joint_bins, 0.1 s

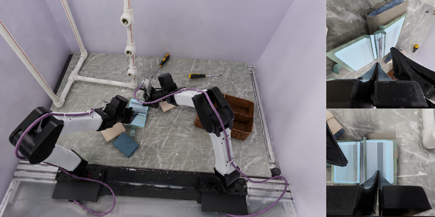R joints 35 124 77 4 -42 -31, 364 75 49, 6 86 -50, 100 -7 0, 0. L joints -33 83 32 0 -12 -107, 298 111 61, 64 -18 -75, 74 -14 66, 0. Camera -180 -46 910, 52 2 -85, 7 -100 2

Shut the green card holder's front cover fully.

128 128 128 128 128 128 0 128 130 127 130 128 128 0
